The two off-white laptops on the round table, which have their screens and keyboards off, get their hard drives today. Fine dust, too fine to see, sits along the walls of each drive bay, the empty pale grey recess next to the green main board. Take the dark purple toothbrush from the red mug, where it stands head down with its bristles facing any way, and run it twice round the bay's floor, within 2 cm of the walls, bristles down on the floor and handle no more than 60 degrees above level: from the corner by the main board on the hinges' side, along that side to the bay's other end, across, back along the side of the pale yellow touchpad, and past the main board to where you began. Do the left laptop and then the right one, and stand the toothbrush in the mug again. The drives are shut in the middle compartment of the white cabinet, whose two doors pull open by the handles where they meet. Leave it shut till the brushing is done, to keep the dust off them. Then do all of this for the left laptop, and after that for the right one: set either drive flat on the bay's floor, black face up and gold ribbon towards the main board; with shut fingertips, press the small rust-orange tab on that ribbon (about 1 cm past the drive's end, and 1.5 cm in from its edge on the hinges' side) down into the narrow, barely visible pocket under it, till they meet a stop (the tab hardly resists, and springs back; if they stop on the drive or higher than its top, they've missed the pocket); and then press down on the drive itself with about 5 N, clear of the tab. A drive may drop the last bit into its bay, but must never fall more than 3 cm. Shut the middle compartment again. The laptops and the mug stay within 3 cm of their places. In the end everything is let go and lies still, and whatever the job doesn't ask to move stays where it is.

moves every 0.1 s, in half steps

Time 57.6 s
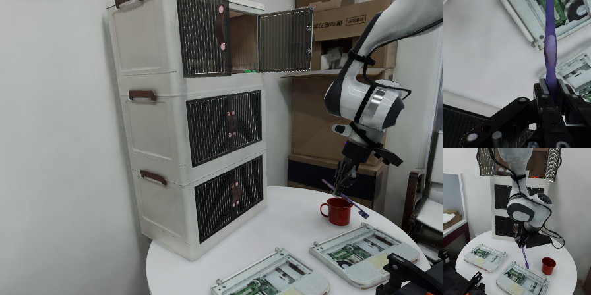C515 R585595441461592503485497401012e620441377

R516572530503502517490
R505570530504502514490
R496570531506502513490
R493562530505500511490
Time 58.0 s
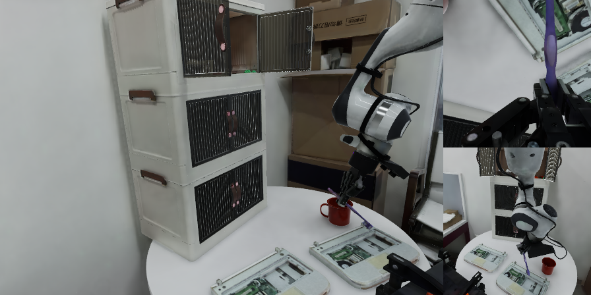C515 R588603441457590502484495401012e626448381

R492558529506500510490
R492552529507500507490
R491548527508500505490
R492542526508502505490
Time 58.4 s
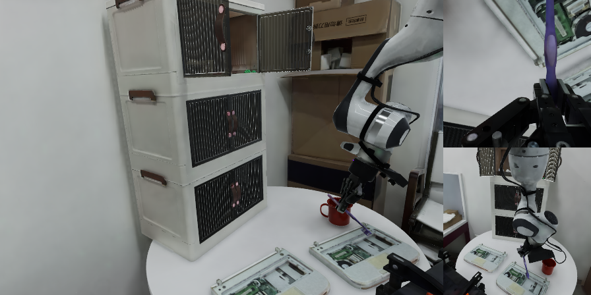C515 R588608441455589501484494401012e628453383

R492540526509502504490
R494540525508502502490
R494540525508502502490
R494540525508502502490
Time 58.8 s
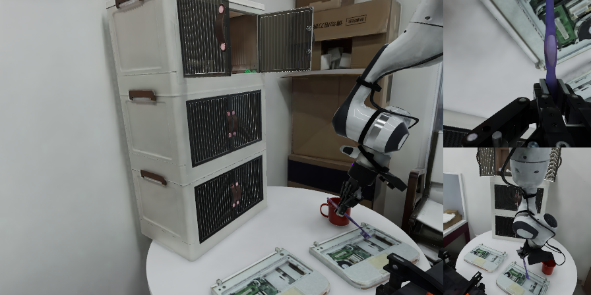C515 R587611442455589501484493401012e628455385

R496534524508502502490
R496528524508500502490
R496524524508500502490
R498520523508500502490
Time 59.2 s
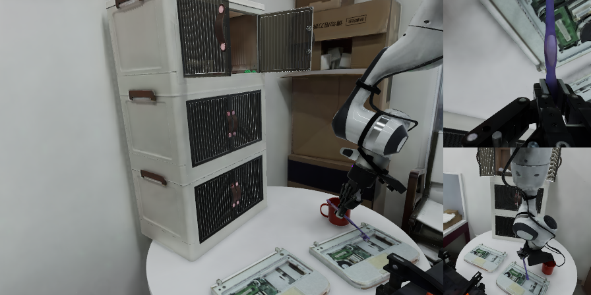C515 R587612442455589501484494401012e628457386

R498520523508502502490
R497520521508502502490
R497518518508500502490
R496514512
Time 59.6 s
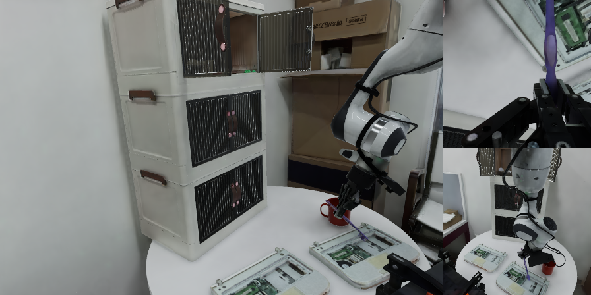C515 R587614444454589504484496401012e629459386

R498508508
R500502504
hold
R500494500
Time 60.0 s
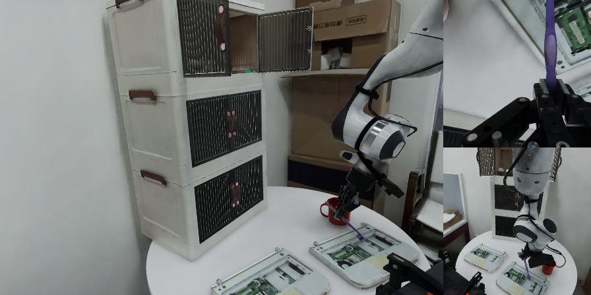C515 R587616445454588505484498401012e630461387

R501494497
R500494496
R500496496
R501496494
R501496494
R501496494
R501496494
R498508497497494499490
R493520500498488501490
R489524497497484502490
R485530495498480504490
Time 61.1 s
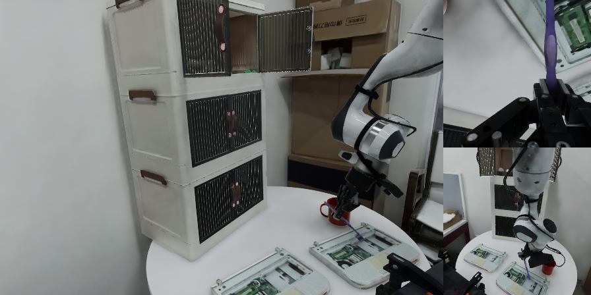C515 R586616445453588504487498401012e630461387

R485532495497478507490
R488532496498478508490
R483530499497484511490
R480526503497490514490
